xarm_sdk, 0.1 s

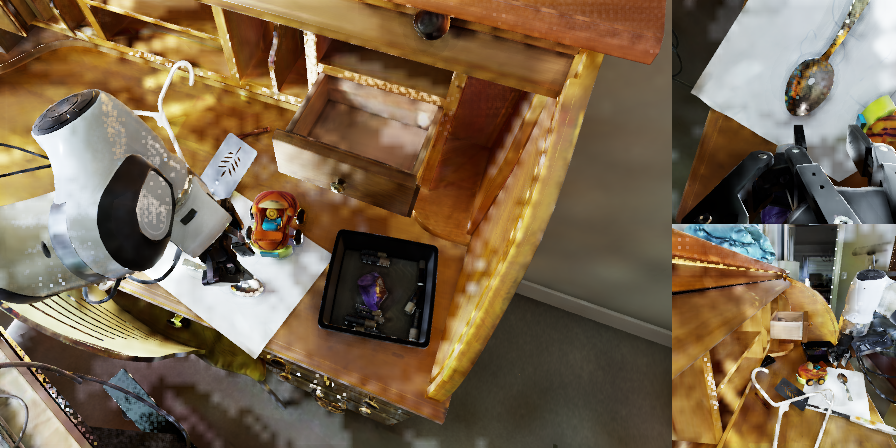R 473 -53 75, 15 -28 -95, 73 68 -8, 32. Camera 373 -328 700, 35 30 -89, 64 -76 -1
arm.set_servo_cartesian([473.0, -52.5, 74.6, -175.2, 17.7, 134.4])
arm.set_gripper_position(329)

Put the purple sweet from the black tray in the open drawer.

arm.set_servo_cartesian([473.1, -70.7, 101.5, -175.9, 13.6, 147.7])
arm.set_gripper_position(396)
